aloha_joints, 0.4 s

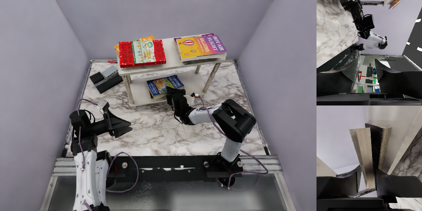R joints 42 106 46 41 36 100, 406 -30 113, 95 8 -29, -29 -5 -96, 38. L joints 16 29 23 -18 81 -66, 137 169 238, 40 -91 -8, 3 -7 100, 55. Camera -110 43 851, 49 -1 -87, -1 -100 0
[0.273, 0.510, 0.410, -0.318, 1.418, -1.153, 0.64, 0.725, 1.857, 0.801, 0.719, 0.629, 1.744, 0.44]

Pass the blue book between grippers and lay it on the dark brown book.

[0.273, 0.510, 0.410, -0.318, 1.418, -1.153, 0.63, 0.704, 1.768, 0.888, 0.322, 0.546, 1.863, 0.54]
